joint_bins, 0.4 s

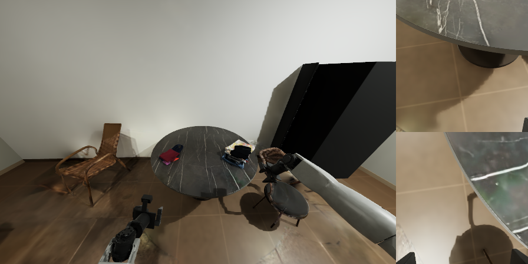R joints -31 -52 32 82 8 -12 71, 647 -363 257, 23 40 -89, 97 -11 21, 63. L joints -24 14 8 -124 10 45 7, 469 301 229, 82 -7 -57, -11 -99 -4, 89. Torso joints -167. Base. Camera 152 65 870, 87 0 -49, 0 -100 0

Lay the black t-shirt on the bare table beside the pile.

94 132 147 103 139 179 172 170 113 135 136 111 141 128 130 251 128 128 128 128
